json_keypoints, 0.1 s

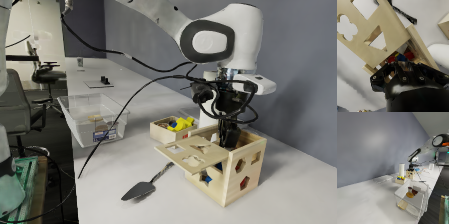R 565 -252 95, 0 0 -100, 48 88 0, 31. Camera 209 -628 359, 42 85 -31, 90 -43 5
{"arm": {"points": [565.4, -251.9, 214.6, 552.7, -274.0, 94.6, 577.2, -229.1, 94.6]}}

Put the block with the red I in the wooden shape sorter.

{"arm": {"points": [567.3, -252.9, 213.3, 561.7, -261.8, 93.4, 571.2, -244.2, 93.3]}}
